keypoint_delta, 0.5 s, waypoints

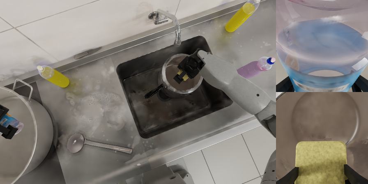R 268 970 265, -1 100 -5, -71 3 71, 53. L -542 717 6, -25 97 0, -47 -12 -87, 71. Camera 1197, 0 99 16, 100 0 0

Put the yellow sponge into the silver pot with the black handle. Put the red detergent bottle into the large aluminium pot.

R500516502496500508511501492 L500514499506502513492499486
